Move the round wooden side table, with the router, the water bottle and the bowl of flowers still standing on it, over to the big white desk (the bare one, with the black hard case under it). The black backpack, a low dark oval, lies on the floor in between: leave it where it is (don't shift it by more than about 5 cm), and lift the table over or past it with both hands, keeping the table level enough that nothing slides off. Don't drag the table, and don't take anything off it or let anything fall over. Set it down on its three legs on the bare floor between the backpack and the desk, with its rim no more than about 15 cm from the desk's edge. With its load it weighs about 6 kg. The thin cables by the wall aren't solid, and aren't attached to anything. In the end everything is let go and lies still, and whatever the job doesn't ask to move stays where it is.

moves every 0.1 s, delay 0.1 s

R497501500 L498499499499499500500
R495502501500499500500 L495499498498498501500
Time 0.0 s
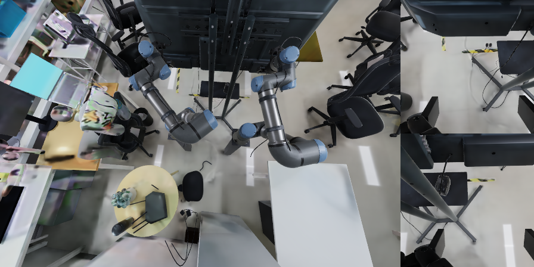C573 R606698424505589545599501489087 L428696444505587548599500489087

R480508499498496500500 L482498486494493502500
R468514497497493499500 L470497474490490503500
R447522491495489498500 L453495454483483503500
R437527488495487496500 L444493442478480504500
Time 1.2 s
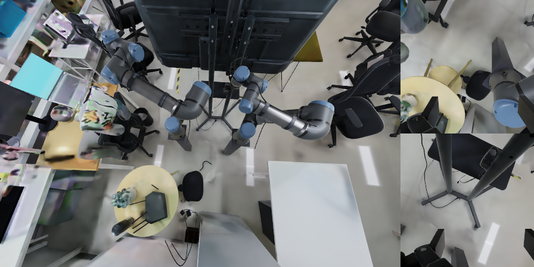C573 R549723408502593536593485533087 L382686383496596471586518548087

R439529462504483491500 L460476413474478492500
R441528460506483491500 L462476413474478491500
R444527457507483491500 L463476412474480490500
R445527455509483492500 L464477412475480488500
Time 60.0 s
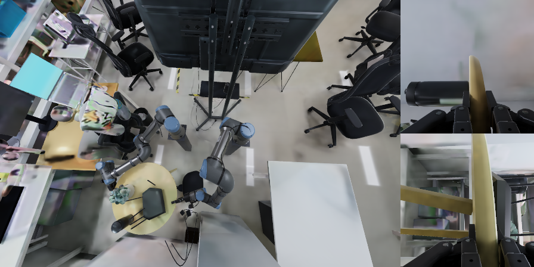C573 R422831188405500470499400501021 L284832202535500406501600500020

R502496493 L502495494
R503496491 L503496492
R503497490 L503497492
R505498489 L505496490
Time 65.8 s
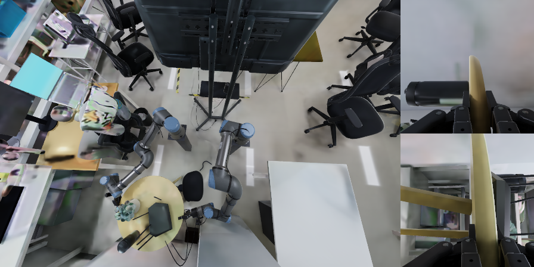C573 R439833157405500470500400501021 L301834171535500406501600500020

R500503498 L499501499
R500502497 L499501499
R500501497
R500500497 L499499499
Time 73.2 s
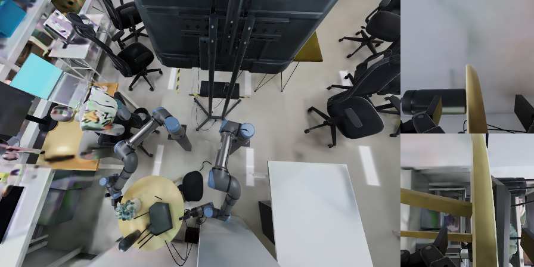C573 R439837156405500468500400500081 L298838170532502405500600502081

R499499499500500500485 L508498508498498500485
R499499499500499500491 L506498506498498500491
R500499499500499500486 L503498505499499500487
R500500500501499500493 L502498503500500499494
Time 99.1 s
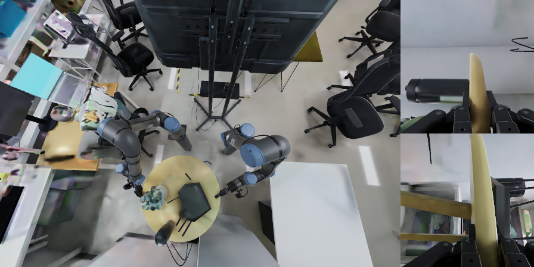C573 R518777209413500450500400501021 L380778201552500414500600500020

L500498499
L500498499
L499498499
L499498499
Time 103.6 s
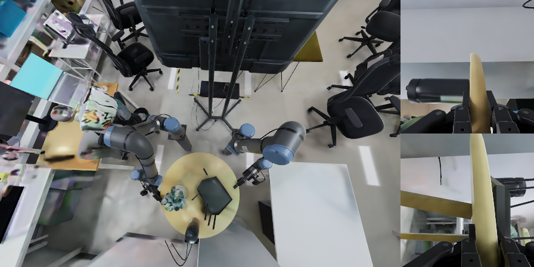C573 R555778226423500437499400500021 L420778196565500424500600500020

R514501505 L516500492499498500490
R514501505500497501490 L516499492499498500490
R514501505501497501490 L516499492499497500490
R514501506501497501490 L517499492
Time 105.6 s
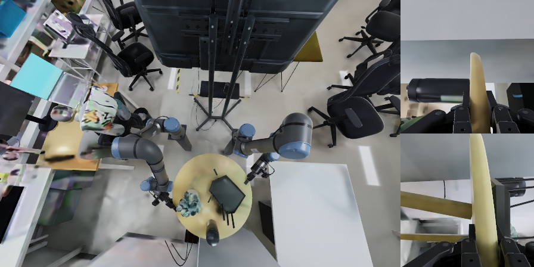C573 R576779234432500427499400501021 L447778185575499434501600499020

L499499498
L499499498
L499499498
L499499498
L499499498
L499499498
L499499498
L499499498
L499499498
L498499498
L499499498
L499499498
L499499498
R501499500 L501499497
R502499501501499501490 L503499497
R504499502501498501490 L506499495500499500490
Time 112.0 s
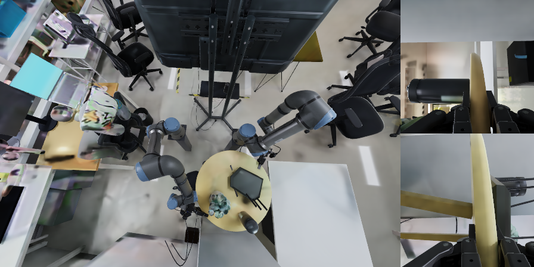C573 R611793262459501409499400500021 L505793174593499462501600500020

R498498499 L499499498
R498498499 L499499498
R498498499 L499499498
R498498499 L499499498
R499498499 L499499498
R499497498 L499499498
R499497498 L499499498
R498497498 L498499498
R498497499 L498499498
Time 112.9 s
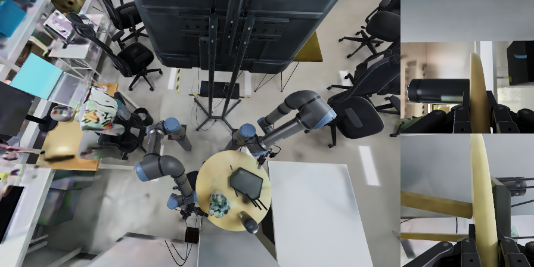C573 R611794262459501409499400500021 L505793174593499462501600500020

R498498499 L498499498
R498498498 L499499497
R498497498 L499499497
R498497498 L499499497
R498497499 L499499498
R498497499 L499499498
R498497499 L499499498
R498497498 L498498497
R498497498 L498498497
R498498498 L499499498
R498498498 L499499498
R498499499 L499501498
R498500500 L499502498
R498502501499499502490 L500505499
R499503501 L501506500
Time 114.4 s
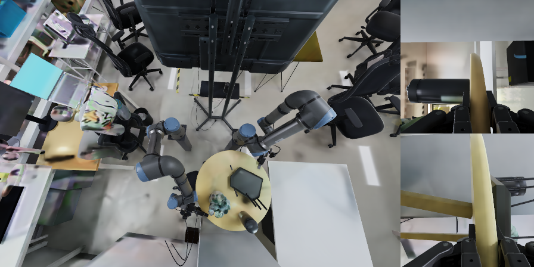C573 R611794263459501409499400500021 L505794174593499462501600500020

R499505502 L501509500499500500490
R499506502 L501510500
R498507503499499502490 L502511500
R499507503 L502509500
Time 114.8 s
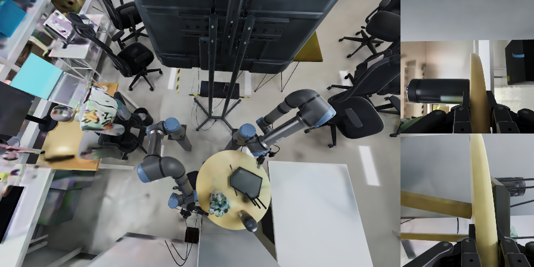C573 R611797264460500408499400500021 L505797175593500462501600500020

R498507503 L502510500499499500490
R498507502 L501510500
R498508502499499502490 L501510500
R498508501 L501509500
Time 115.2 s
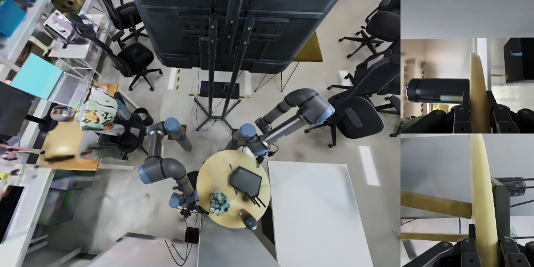C573 R611801266461501408499400500021 L506801176593500464500600500020

R499508502 L501509499
R499508501499499501490 L501510499
R498508502 L501510499
R498508501 L501510499
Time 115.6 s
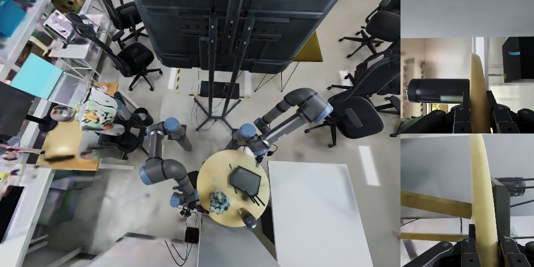C573 R611805267461501408499400500021 L507805177593500464500600500020

R498507501 L501509498499499500490
R498507501 L501510498
R498507501499499502490 L501510499
R498508501 L500511499
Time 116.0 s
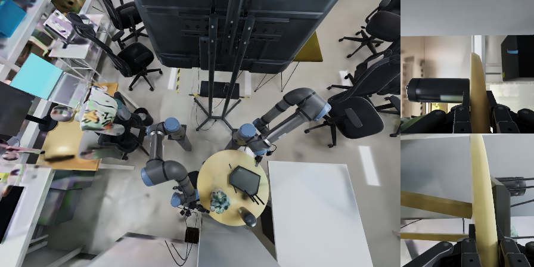C573 R611808268462501408499400500021 L508809177594500465500600500020

R498508500 L501510498
R498508500 L501510498
R498508500 L501509498
R498508501499499502490 L501509498
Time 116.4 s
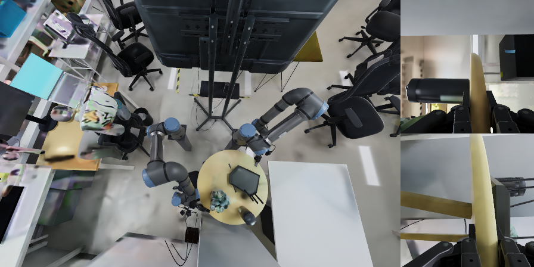C573 R611813269462501407499400500021 L508813177594500465500600500020

R498508501 L501510498
R498508500 L501510498499499499490
R498508500 L501510498
R498508499 L500510498
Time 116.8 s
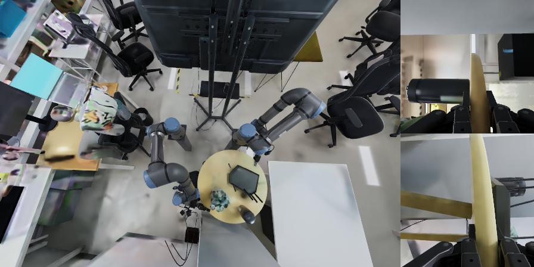C573 R611817270463501407499400499021 L509817178594500466501600500020

R498507500 L500510498
R498508499499499502490 L500510498
R498508500 L500510498
R498508499 L500511498
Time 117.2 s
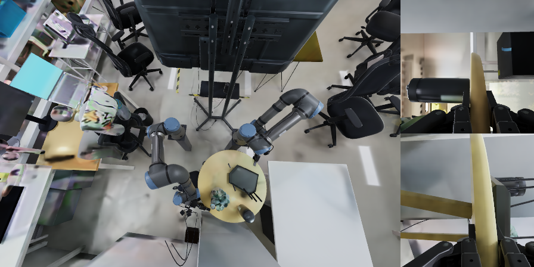C573 R611821270463501407499400499021 L509821178594499466501600500020

R498508499 L500511497
R498508499498499501490 L500510497
R497508499 L500510497
R498508499 L500510497
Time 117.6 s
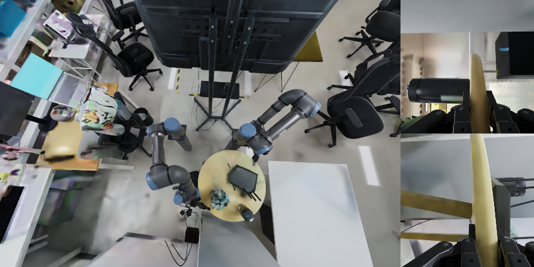C573 R611825271464501407499400499021 L510825178594499466501600500020

R498508499 L500511497
R498508499 L500510497
R498508498 L499510497499500500490
R498507498 L499510497
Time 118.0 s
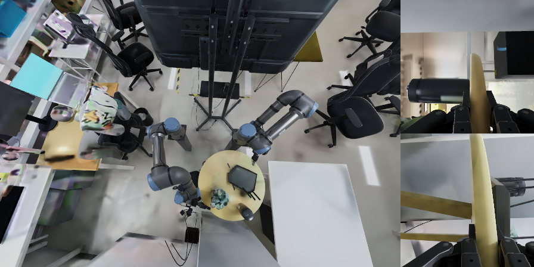C573 R612829272464501407499400500021 L510829178594499466501600500020

R498506498 L499509497
R497505498 L499508497
R497504498 L499506497
R498503498 L499505497
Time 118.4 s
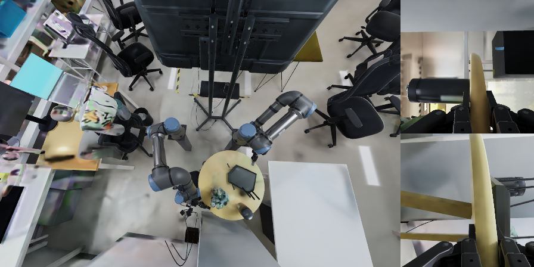C573 R611832272464501407499400500021 L510833178594499467501600500020

R498502497 L499504497
R498500497 L499503497
R498499497 L498501497
R497497497 L498500497
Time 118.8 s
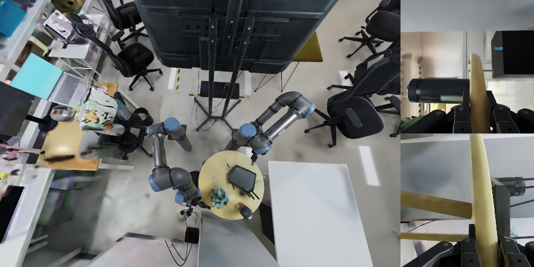C573 R612834272464501407499400500021 L510835178594499467501600500020

R497497497 L498499496
R497497497 L498499496
R497496497 L498499497
R498496497 L498499497
R498496497 L498499497
R498496497 L498499497
R498496497 L498499497
R498496498 L498499497
R498496498 L498499497
R498496498 L498499497
R498496497 L498499497
R498496497 L498499497
R498496497 L498499497
R498496497 L498499497
R498496497 L498499497
R498496497 L498500497
R498497497 L498500497
R498497497498499501490 L498500497499500499490
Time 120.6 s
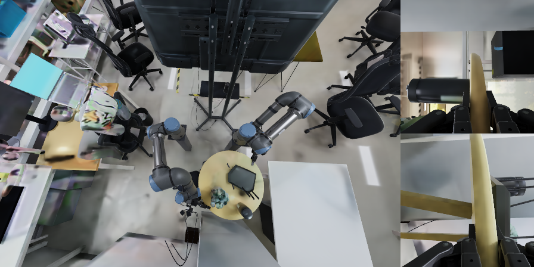C573 R611835272464501407499400500021 L510835178594499467501600500020

R498497497 L498500497
R498497497 L498500497498500499490
R498497497498500501490 L498500497
R497498497 L498500497
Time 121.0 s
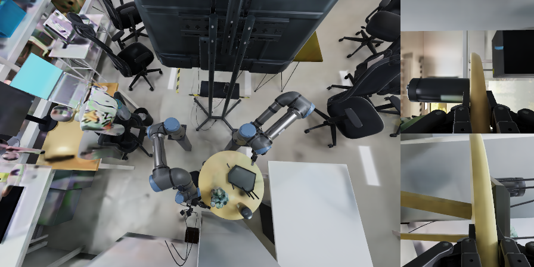C573 R612835272464500407499400500021 L510836178595499467501600499020

R497497497 L498500497498501499490
R497497497 L498500497
R498497497 L499500497
R498498497 L499501497
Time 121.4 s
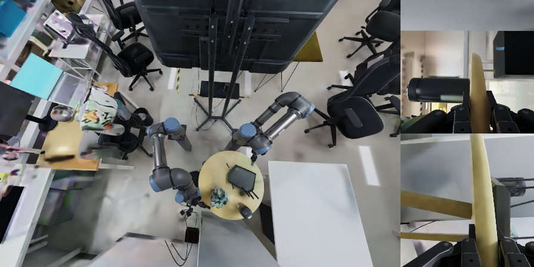C573 R611835272464500407498400501021 L510836178594497467502600498020

R498498497 L499501497
R497498497 L498501497
R497498497 L498501497
R498498497 L498501497
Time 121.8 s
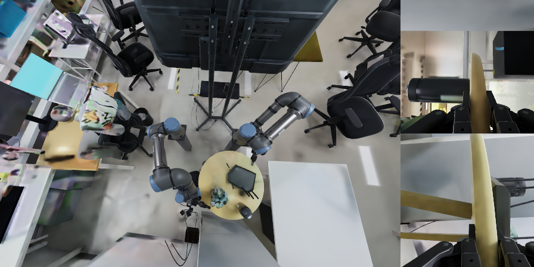C573 R612836272464500407498400501021 L510837178594498467502600498020

R498497497 L499500497
R498497497498499501514 L498500497499501500514
R498497497 L498500497
R498497498498499501505 L498501497499501500506
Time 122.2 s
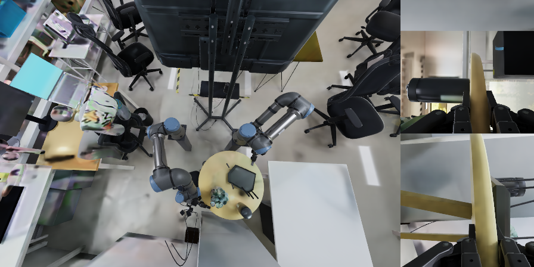C573 R612836272465499406498400501024 L510837178594497467502600497024

R497498498 L499503500
R497499498 L499503501
R498500498499500501506 L499504501501500500506
R499500499500500501516 L499504501501500500516
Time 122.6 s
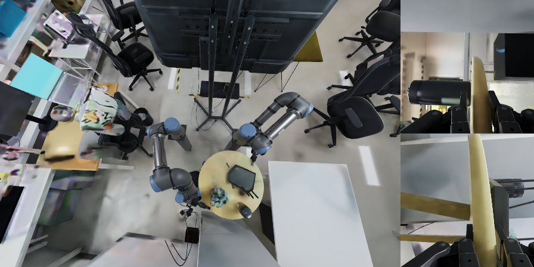C573 R611836271465498406499400502026 L510836177594497466502600497026

R500500500500500500516 L499504501501500500515
R500501500501500500524 L499503501501500500523
R500501500501500500515 L500502501501500501514
R500501500501500501530 L500502501501500501529
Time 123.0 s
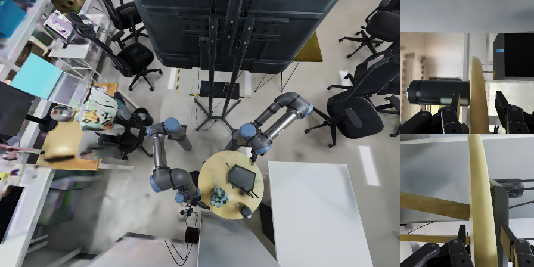C573 R611836271465498406499400502048 L510837177594497466502600497048

R500500500501500501517 L500501500501500501517
R500500500501500501516 L500498499500500500515
hold
hold
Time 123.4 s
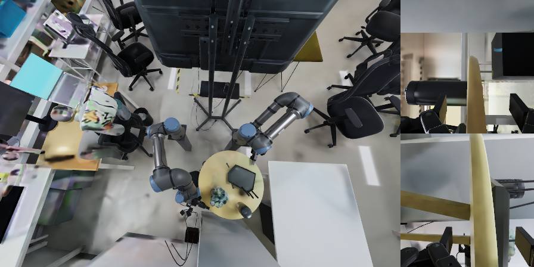C573 R611836271465499406500400501072 L510838178594498466501600498072

hold
hold
hold
R501500501500500500515 L500500500501500500516
R502500502500500500515 L499500499501500500516
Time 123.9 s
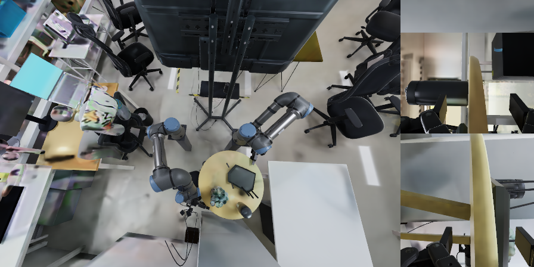C573 R611836271465499406500400501072 L510837178594498466501600498072

R507500505500500500515 L495500495501500500515
R510501508 L492500492
R517501513 L487500487
R520501516 L485502486501499501500
